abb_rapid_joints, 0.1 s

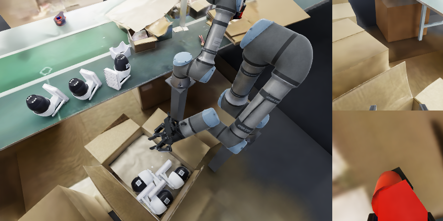R joints -251 -124 -64 -82 90 56, -732 -385 198, 0 0 -100, 61 79 0, 49. L joints -89 -93 -143 21 64 17, 503 36 210, 74 -42 -52, -50 -87 0, 44. Camera 656 313 995, -35 -40 -85, -75 66 0
T_ROB_R: MoveAbsJ [-251.3,-124.3,-63.5,-82.1,90.2,56.1], vmax, fine, tool0;
T_ROB_R: g_MoveTo 49.4;
T_ROB_L: MoveAbsJ [-88.7,-93.4,-143.0,20.9,63.7,17.3], vmax, fine, tool0;
T_ROB_L: g_MoveTo 44.2;

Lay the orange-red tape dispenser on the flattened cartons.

T_ROB_R: MoveAbsJ [-255.2,-138.4,-42.2,-89.5,90.2,56.1], vmax, fine, tool0;
T_ROB_R: g_MoveTo 9.8;
T_ROB_L: g_MoveTo 43.7;
